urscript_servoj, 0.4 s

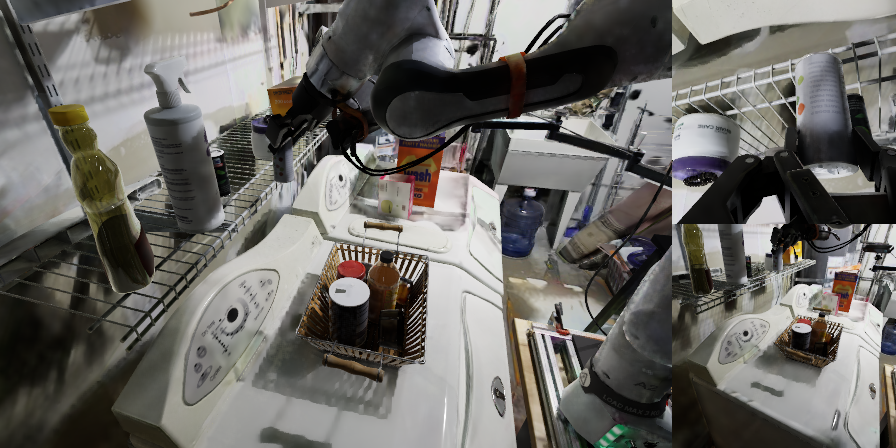R joints -33 -4 32 -104 -17 139 29, 691 -34 424, 62 -22 -76, 33 94 0, 41. Camera 412 538 650, 24 -80 -54, -96 -29 0
servoj([-0.5818, -0.0739, 0.5647, -1.8170, -0.2923, 2.4188, 0.5004])
rq_move(131)

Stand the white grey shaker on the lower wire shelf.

servoj([-0.5937, 0.1889, 0.5231, -1.5378, -0.2124, 2.3994, 0.1628])
rq_move(252)
